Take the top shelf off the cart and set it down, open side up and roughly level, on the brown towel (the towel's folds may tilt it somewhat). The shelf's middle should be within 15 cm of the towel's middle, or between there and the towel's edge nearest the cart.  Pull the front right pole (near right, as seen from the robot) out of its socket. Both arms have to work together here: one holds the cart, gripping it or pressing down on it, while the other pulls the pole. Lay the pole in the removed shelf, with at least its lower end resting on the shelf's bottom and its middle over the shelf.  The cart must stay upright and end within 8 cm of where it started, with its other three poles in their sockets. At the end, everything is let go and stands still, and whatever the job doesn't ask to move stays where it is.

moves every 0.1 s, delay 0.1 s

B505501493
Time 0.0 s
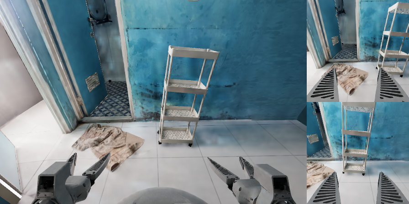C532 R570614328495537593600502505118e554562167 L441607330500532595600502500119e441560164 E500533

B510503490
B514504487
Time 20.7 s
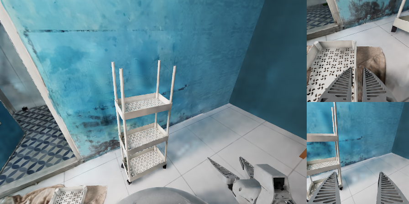C531 R569613326495537593600502505118e553560164 L388726322487571569599508511029e419599212 E500533

L515459508501501499500
L526455517503502499500
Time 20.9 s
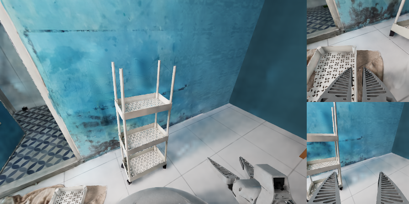C531 R569613326495537593600502505118e553560164 L391716324488570570599507510029e420596205 E500533

L535453521504503499500
L541453521504504498500
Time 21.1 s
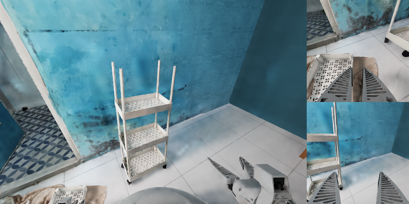C531 R569613326495537593600502505118e553560164 L397706329490568572599507508029e421595201 E500533

L544453520505505498500
L545453519506505498500
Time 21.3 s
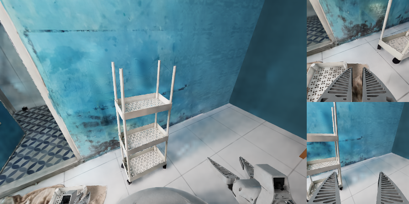C531 R569613326495537593600502505118e553560164 L406696334494565575600505504029e422594198 E500533

R495502508500499500494 L546454517506505498500
R489503517500498500494 L546454516506505499500
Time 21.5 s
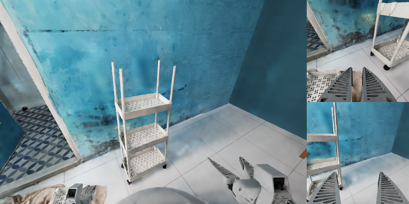C531 R569613326494538592600502505117e553561165 L414689337497563578600504501029e423593196 E500533

R483503527500498500488 L546454515506506499507
R480503533500497501492 L546454514507506498507
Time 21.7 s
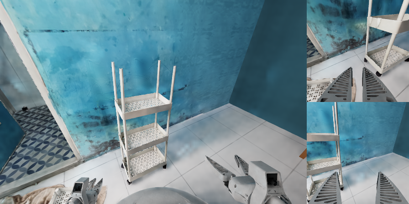C531 R565615331493538592600502507107e554568168 L426676342502558581600503496032e424592194 E500533

R479502537501497501488e512547531 L546454514507506498508
R479502538501497500492 L547453514507506498506
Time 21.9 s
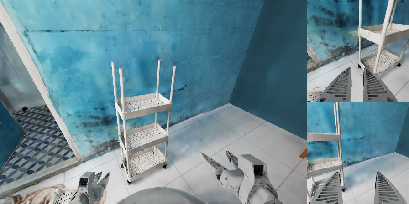C531 R562615336491539592600503508101e555575172 L434669344506555584600502492036e425592193 E500533

R478502537501496500488 L546453514507506498507
R479502537501496500492 L546453514507506498505
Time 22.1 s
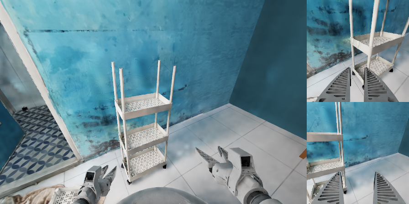C531 R556617344488539592599503511091e557585181 L446657348512549587599500486041e426592192 E500533

R480503537501497500488 L546453514507506498507
R480502537501497500492 L545452515507507498505
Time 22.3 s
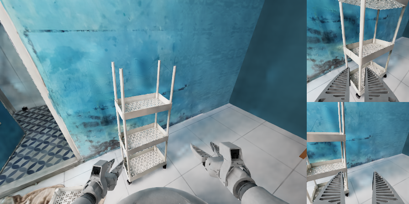C531 R552618351486538591599504514082e558592188 L457648351517544588598500482045e426593193 E500533

R480502537500497500488 L544451517507506498507
R480502537500497500492 L545450518507506498505
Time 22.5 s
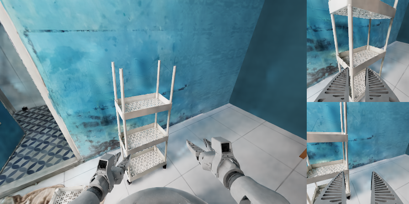C531 R548619357484539591599504516074e557597196 L466638354522539589597499477049e427594196 E500533

R480502538501497500492 L544449519507506497507
R481503537 L542449520507506497505
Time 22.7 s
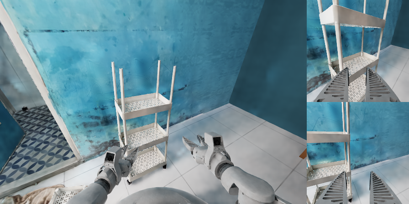C531 R544620363482539590598505518069e557600202 L474631357526536590596498473052e427596198 E500533

R481503537500498500500 L542449521508505498507
R480503537500497501500 L541448523508504498505
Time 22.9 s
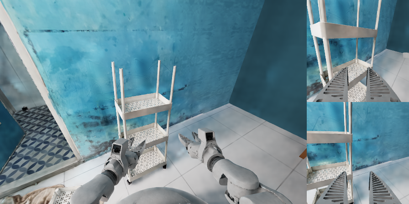C531 R539622371480539590598504519066e556604212 L485618361532529590595498468057e428600205 E500533

R480502537501497501500 L540447526507504498507
R478503536500497501500 L538446528507504498505
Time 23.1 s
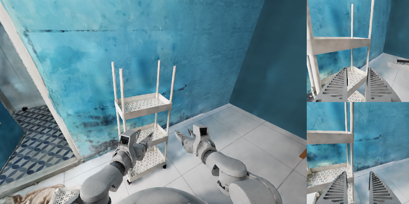C531 R536623378479539590598505521066e555606219 L494609366535525590593498464060e430603213 E500533

R478503537500497501500 L536445531507503498505
R479503537501497501500 L535446533507503498500
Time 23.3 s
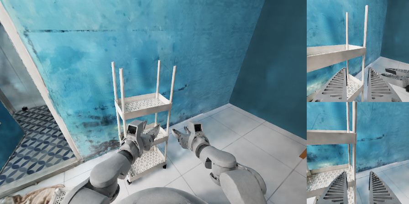C531 R532625385477539589597505523066e554608226 L502598371538520590592499461063e433606223 E500533

R482503532 L533446537507502499500
R486501527 L531447540507501499500
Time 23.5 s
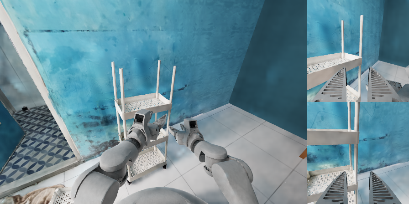C531 R529626391476539589597506524066e552608232 L510588378540516590591500459064e437608235 E500533

R492499515 L527452542506500499500
R496497506 L523457543505499500500
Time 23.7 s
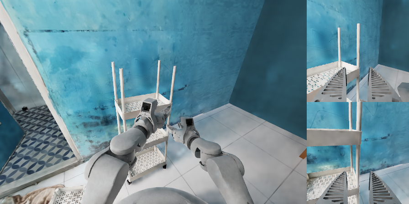C531 R527627394475539589597506525066e552608235 L516579386541512590591501459064e442608247 E500533

R498497502 L516469537503499500500
R498498502 L512480531
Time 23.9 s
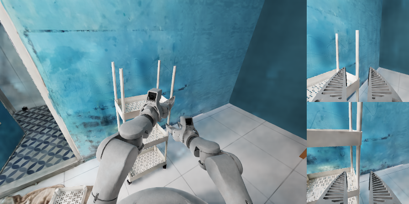C531 R527627394475539589597506525066e552608236 L519573393541510591591502459064e445607256 E500533

R499498502 L505491517
R499498501 L501496506
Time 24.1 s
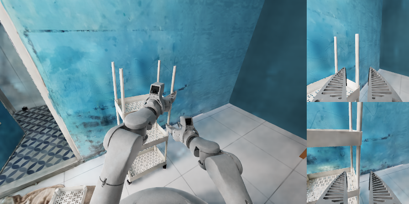C531 R527627395475539589597506525066e552608236 L521571397541510591591502459064e447606260 E500533

R499498501 L498500501
L498501501
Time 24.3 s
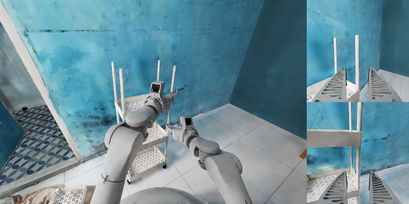C531 R526626395475538589597506525066e552608236 L521570398541509591591502459064e448605261 E500533

L498501501
L498502501
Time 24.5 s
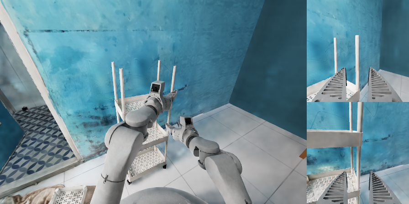C531 R526626395475538589597506525066e551608236 L521570398540509591591502459064e448605261 E500533

hold
hold
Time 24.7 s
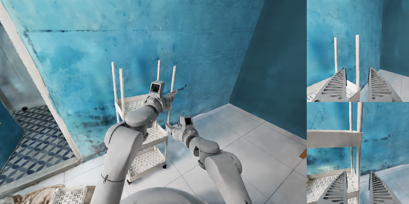C531 R526626395475538589597506525066e551608236 L521570398540509591591502459064e448605262 E500533

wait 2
R498505509499499500500 L505502509501500501500
R497510518 L510503519
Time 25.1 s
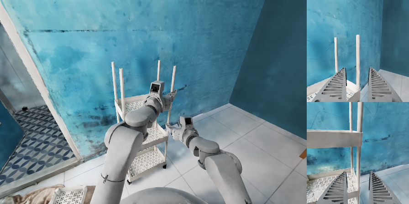C531 R526627396475539589597506525066e551608238 L521572399540510591591502460064e448605263 E500533

R495511524 L514501524
R495510525 L514500526
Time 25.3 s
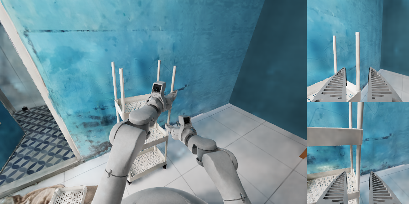C531 R525630400475539588597506525066e551608241 L523573404540510591591503460064e449604266 E500533

R494510525 L514499526
R493510525 L514499526
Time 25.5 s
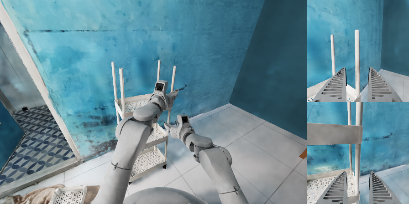C531 R525632405475539588597506525066e550608245 L526574409540510591591503460064e451602269 E500533

R493507521 L511498522
R494504517 L508497518
